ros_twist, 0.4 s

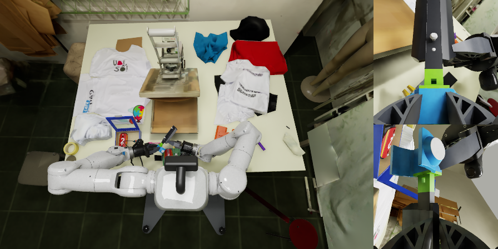R 256 100 201, 26 96 6, -34 3 94, 6. L 219 172 179, 30 -85 -43, -63 -52 58, 30. Camera -15 -31 1343, 32 2 -95, 2 -100 -1

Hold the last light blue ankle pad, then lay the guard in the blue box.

right_twist: {linear: {x: -0.010, y: 0.009, z: -0.003}, angular: {x: 0.00, y: 0.00, z: 0.01}}
right_gripper: {position: 0.000}
left_twist: {linear: {x: 0.000, y: 0.001, z: -0.001}, angular: {x: 0.00, y: 0.00, z: 0.00}}
left_gripper: {position: 0.000}
